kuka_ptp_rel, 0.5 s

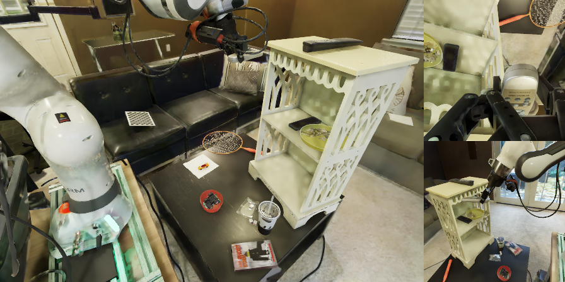R joints 13 -22 0 -141 -1 152 2, 544 120 721, 51 13 -85, -20 98 3, 42. Camera 83 -487 912, 41 70 -59, 86 -52 -2

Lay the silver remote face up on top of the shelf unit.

PTP_REL {A1 -1.30, A2 15.17, A3 -0.84, A4 25.14, A5 -1.69, A6 -9.17, A7 2.16}
GRIP(1.9)
